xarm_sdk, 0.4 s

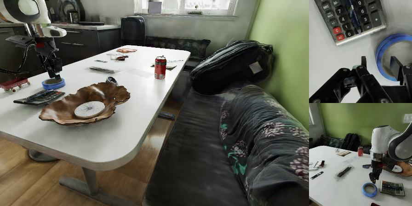R 471 258 64, 0 0 -100, -17 99 0, 44. Camera 267 -510 327, 66 55 -51, 65 -76 4
arm.set_servo_cartesian([470.6, 258.3, 63.8, 179.7, 0.0, -170.1])
arm.set_gripper_position(419)

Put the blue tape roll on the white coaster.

arm.set_servo_cartesian([474.5, 264.7, 58.8, 179.9, -0.2, -170.5])
arm.set_gripper_position(418)
